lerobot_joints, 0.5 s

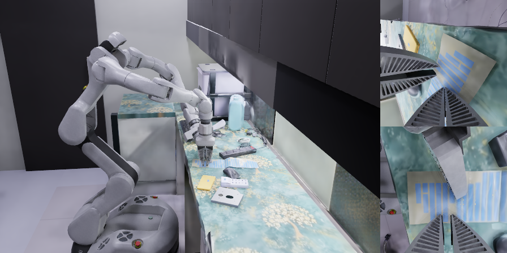R joints 29 -26 -103 -88 21 -58 54, 505 -77 22, 1 0 -100, 100 4 1, 15. L joints -14 50 109 -98 27 -1 -3, 526 -23 13, 40 -68 -62, -32 53 -79, 0. Camera 618 -1758 854, -11 93 -34, 99 12 0
{"right_j1.pos": 29.0, "right_j2.pos": -26.1, "right_j3.pos": -103.2, "right_j4.pos": -88.4, "right_j5.pos": 21.3, "right_j6.pos": -58.1, "right_j7.pos": 54.0, "right_grip.pos": 12, "left_j1.pos": -13.5, "left_j2.pos": 50.3, "left_j3.pos": 108.7, "left_j4.pos": -97.6, "left_j5.pos": 27.2, "left_j6.pos": -1.1, "left_j7.pos": -3.2, "left_grip.pos": 0}

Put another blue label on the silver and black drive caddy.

{"right_j1.pos": 28.4, "right_j2.pos": -25.9, "right_j3.pos": -103.1, "right_j4.pos": -88.2, "right_j5.pos": 21.6, "right_j6.pos": -58.2, "right_j7.pos": 53.4, "right_grip.pos": 12, "left_j1.pos": -13.5, "left_j2.pos": 50.3, "left_j3.pos": 108.7, "left_j4.pos": -97.6, "left_j5.pos": 27.2, "left_j6.pos": -1.1, "left_j7.pos": -3.2, "left_grip.pos": 0}
